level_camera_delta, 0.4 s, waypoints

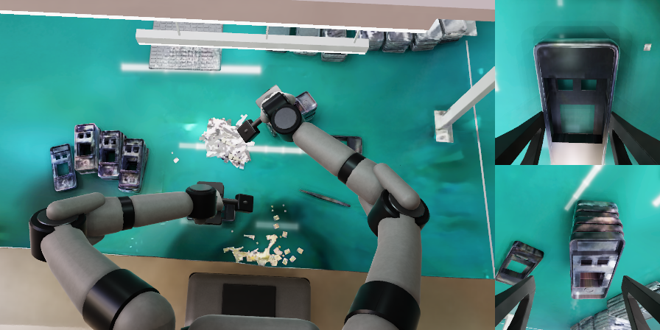R 100 1047 465, 24 95 18, -55 -2 83, 74. L -87 1147 244, 1 100 0, -5 0 -100, 54. Camera 1169, 1 95 31, 100 -1 0

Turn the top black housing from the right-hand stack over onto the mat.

R499504507502497493501 L500500500500500500490
